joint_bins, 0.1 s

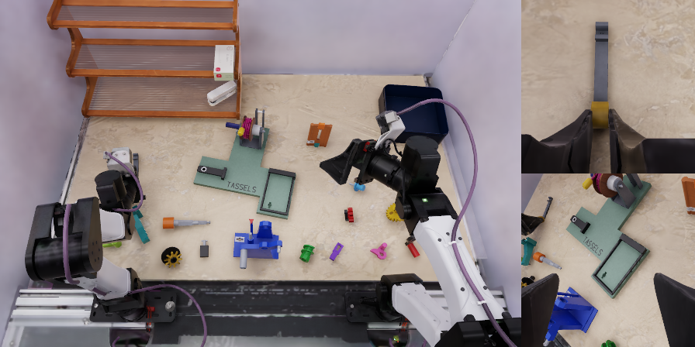R joints 4 54 40 -8 -36 18, 287 -176 230, 70 64 -31, 45 -74 -50, 90. L joints 10 88 15 46 1 1, 336 360 25, 87 13 -47, 14 -99 0, 16. Camera -154 12 966, 48 -1 -88, 0 -100 1

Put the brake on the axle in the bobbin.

128 128 128 128 128 128 255 128 125 128 123 128 128 0
